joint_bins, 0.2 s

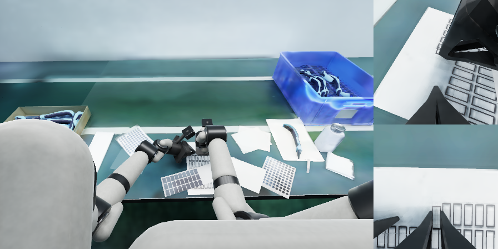R joints 12 -28 -9 -91 -28 64 3, 557 -20 22, 47 2 -88, 4 -100 -1, 9. L joints -11 19 -24 -74 -4 8 -49, 552 36 13, 26 -75 -61, -93 -37 6, 0. Torso joints 683. Base. Camera 63 62 653, 72 0 -70, 0 -100 -1

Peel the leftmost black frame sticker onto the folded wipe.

129 130 127 125 128 131 127 8 128 128 128 128 128 128 128 0 128 128 128 128
